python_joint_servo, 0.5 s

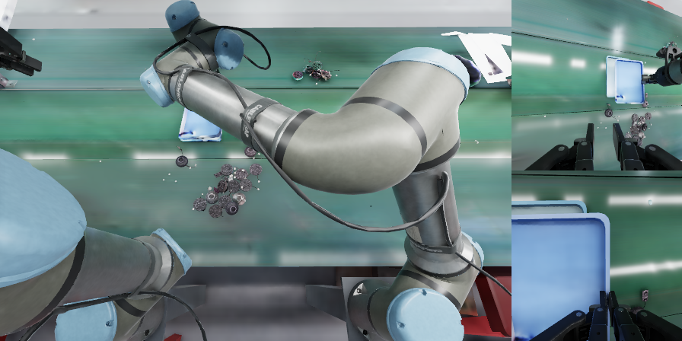R joints -42 -132 -63 -84 87 51, 590 112 100, -5 -18 -98, -3 -98 19, 6. L joints -43 -88 -87 -103 65 46, 480 470 381, 24 -39 -89, 0 -91 41, 26. Camera 76 1 759, 40 0 -91, 0 -100 0
right.servo_j([-0.731, -2.311, -1.108, -1.471, 1.516, 0.882])
right.gripper.move(0.006)
left.servo_j([-0.752, -1.532, -1.521, -1.806, 1.138, 0.797])
left.gripper.move(0.026)

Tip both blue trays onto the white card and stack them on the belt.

right.servo_j([-0.779, -2.357, -1.231, -1.131, 1.597, 0.789])
right.gripper.move(0.000)
